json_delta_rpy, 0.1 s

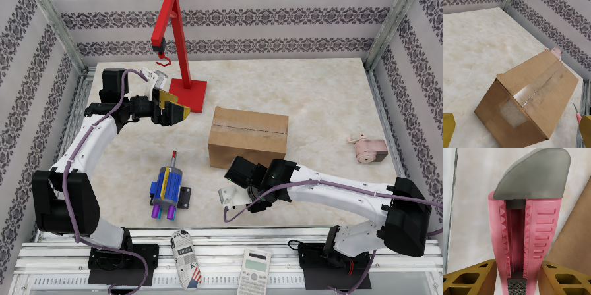R 151 -65 113, 26 15 -95, 93 24 29, 29. L 366 132 252, 32 -88 -35, -75 -46 47, 93. Camera -169 3 956, 49 2 -87, 0 -100 -2

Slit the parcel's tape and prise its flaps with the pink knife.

{"right": {"position": {"x": 4.1, "y": -0.5, "z": 11.3}, "rotation": {"roll": 2.3, "pitch": -1.4, "yaw": -2.6}, "grip": 0.00}}
